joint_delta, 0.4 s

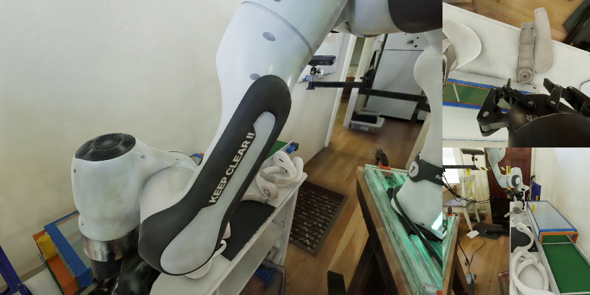R joints 37 57 -4 -89 -6 155 44, 607 394 65, 20 1 -98, 4 100 2, 87. Camera 318 571 514, 33 -85 -42, -93 -36 0

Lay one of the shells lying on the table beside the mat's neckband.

R494584500559499551497501
